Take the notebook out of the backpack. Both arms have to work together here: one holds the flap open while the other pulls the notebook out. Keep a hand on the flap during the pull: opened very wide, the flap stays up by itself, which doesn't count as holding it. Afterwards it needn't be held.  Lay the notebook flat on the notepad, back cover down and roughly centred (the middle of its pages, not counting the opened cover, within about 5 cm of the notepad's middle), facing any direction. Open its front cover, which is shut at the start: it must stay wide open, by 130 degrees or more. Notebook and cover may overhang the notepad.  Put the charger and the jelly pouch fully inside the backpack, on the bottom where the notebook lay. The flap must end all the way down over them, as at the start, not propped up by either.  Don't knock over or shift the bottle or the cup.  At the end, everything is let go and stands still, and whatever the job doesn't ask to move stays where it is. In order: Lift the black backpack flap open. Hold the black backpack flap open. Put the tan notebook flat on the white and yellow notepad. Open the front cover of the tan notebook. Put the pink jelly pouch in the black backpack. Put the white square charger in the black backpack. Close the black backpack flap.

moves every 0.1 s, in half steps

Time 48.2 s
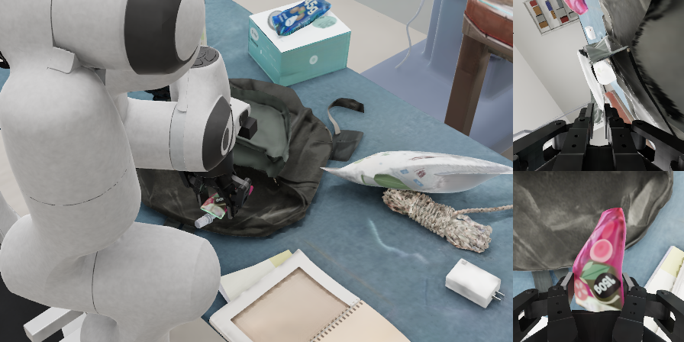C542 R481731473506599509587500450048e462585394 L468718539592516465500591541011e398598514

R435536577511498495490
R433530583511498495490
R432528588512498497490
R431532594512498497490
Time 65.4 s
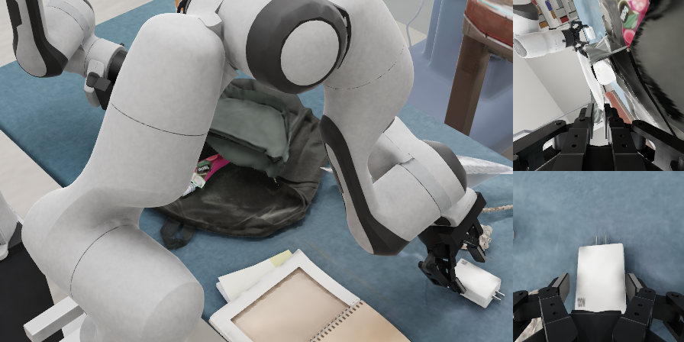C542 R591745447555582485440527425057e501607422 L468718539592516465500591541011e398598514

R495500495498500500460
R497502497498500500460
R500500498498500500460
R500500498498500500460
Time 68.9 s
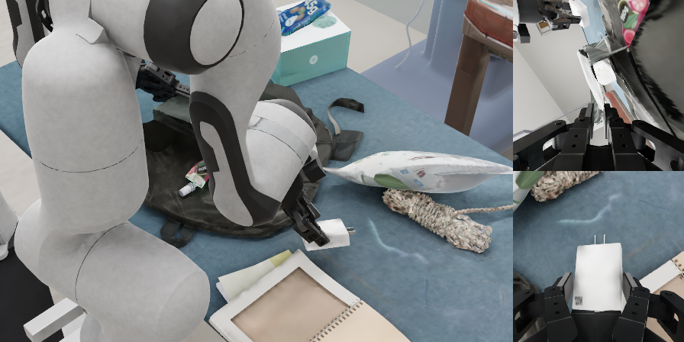C542 R525733463552585508521497402053e472587403 L468718539592516465500591541011e398598514

R433492544509476502490
R429492547509474502490
R420494550509470502490
R435492544509476502490
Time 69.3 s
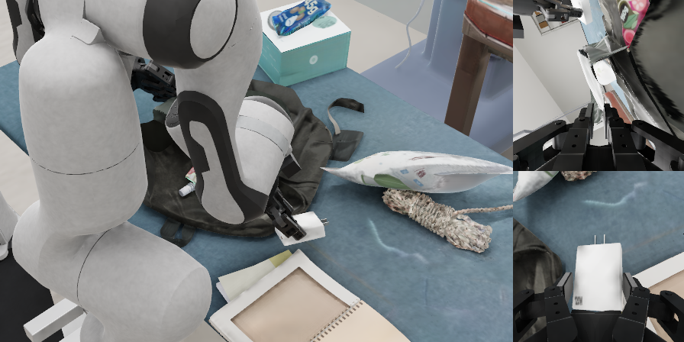C542 R515734468550585514534496406053e469587403 L468718539592516465500591541011e398598514

R431494545509476502490
R427494546509472502490
R416494551509470502490
R433494544509476504490
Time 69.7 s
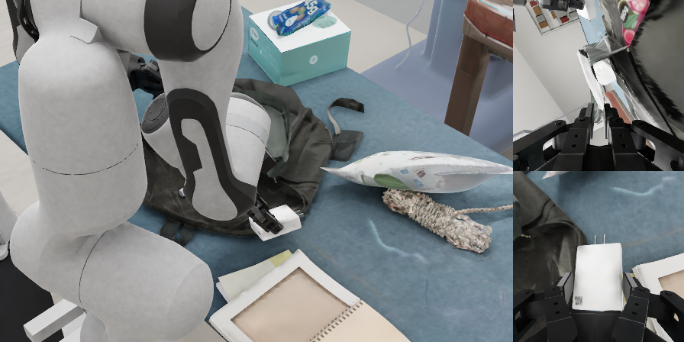C542 R506735471548585520544496411053e468587404 L468718539592516465500591541011e398598514

R430496549509476504490
R430498555509474504490
R421500562507470504490
R418506575507468504490
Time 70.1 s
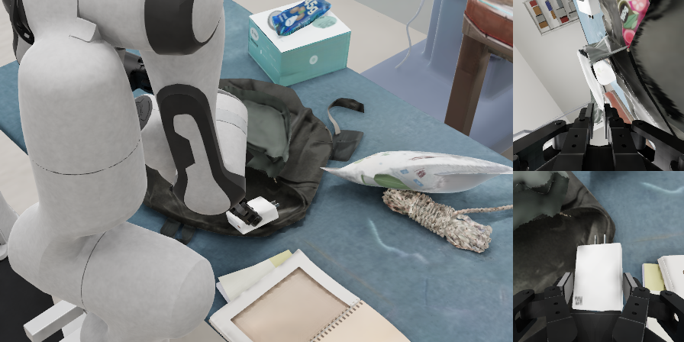C542 R494735477545585528558497418053e465587405 L468718539592516465500591541011e398598514

R421512586506468507490
R431518592506472507490
R446532594504474507490
R458546593502474510490
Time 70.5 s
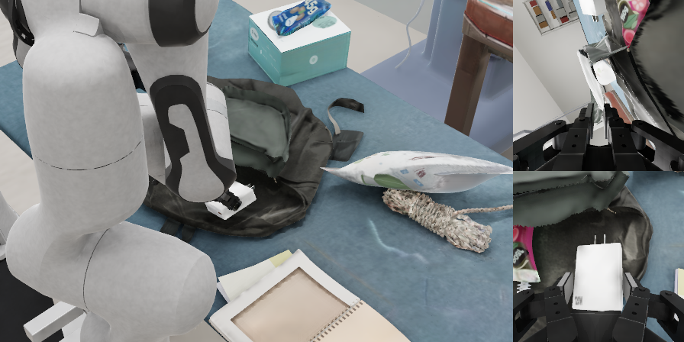C542 R485735485541584536569497428053e464588409 L468718539592516465500591541011e398598514

R479552588502478510490
R494552582501482510490
R510544578501490510490
R516534572501494512490
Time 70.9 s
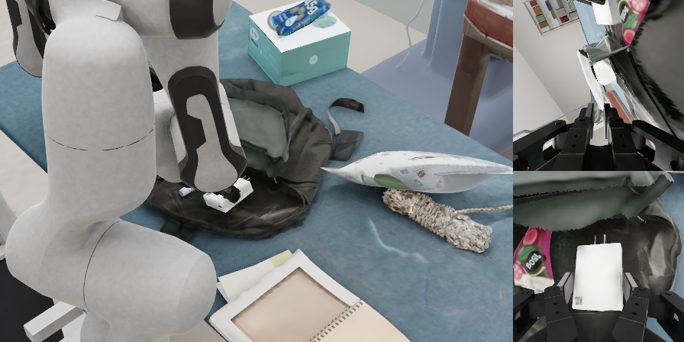C542 R485739494539583539575497434053e467591417 L468718539592516465500591541011e398598514

R517524560501498512490
R519520551501498510490
R520518544501498510490
R517516541498496509490
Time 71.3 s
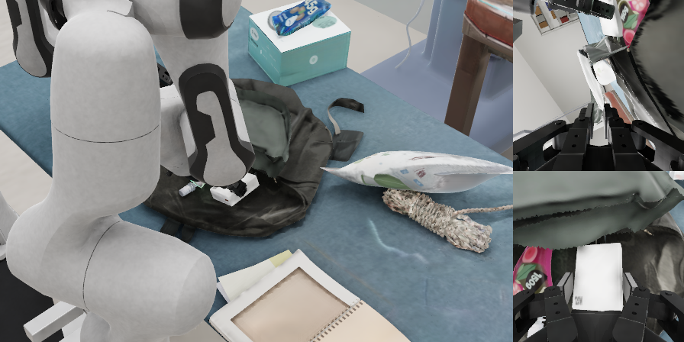C542 R487740499538583540574498433053e470593421 L468718539592516465500591541011e398598514

R516516539498494509490
R513516536498494509490
R513520536498496509490
R514522538500496508490
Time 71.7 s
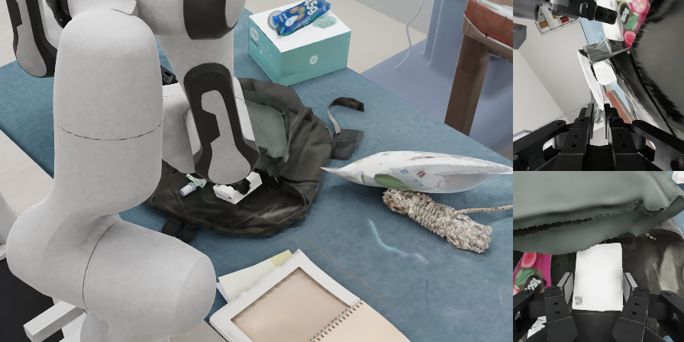C542 R489741500537584540575498433053e471594422 L468718538592516465500591541011e398598514

R516524537500496508490
R513522534500496508490
R509522529500496508490
R504522524498496509490
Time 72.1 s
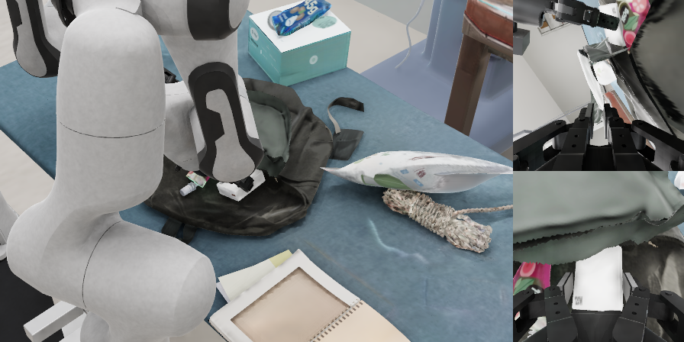C542 R490741502538584540575498434053e472595423 L468718538592516465500591541011e398598514

R503522520498496509490
R503522520498496509490
R503522520498496509490
R503522518498498507490
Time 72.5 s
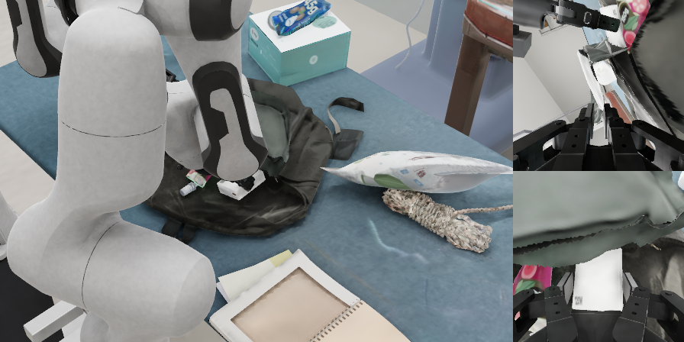C542 R491741503535584541575500434053e472595424 L468718538592516465500591541011e398598514

R502522514499500504515
R500520508499500502515
R497520503498500500515
R496518501498500500512
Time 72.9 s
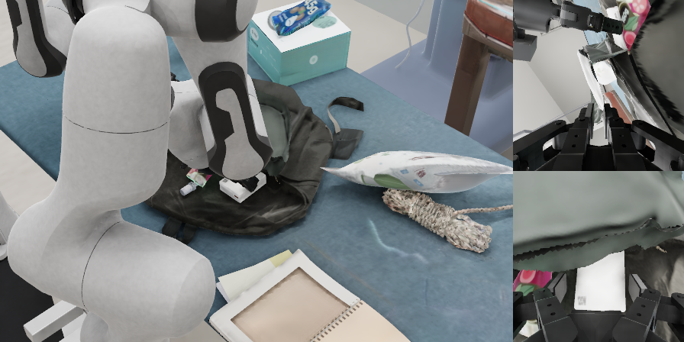C542 R491743505534585540576501435067e474597426 L468718539592516465500591541011e398598514

R496508501
hold
R498490499
R498490499
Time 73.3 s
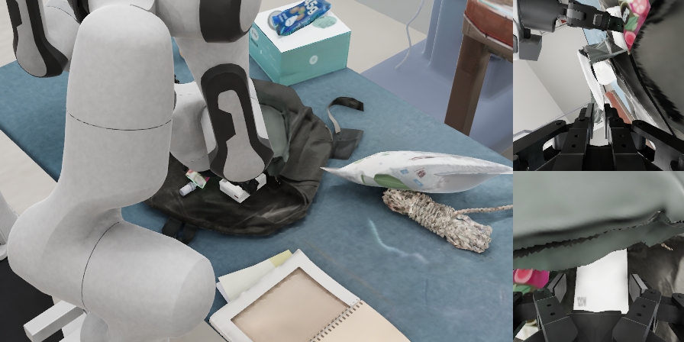C542 R491745505534586539576500435068e474598428 L468718539592516465500591541011e398598514

R498490499
R498490499
R498490499
R497490497
R497490497
R499490496
R499490496
R500492494
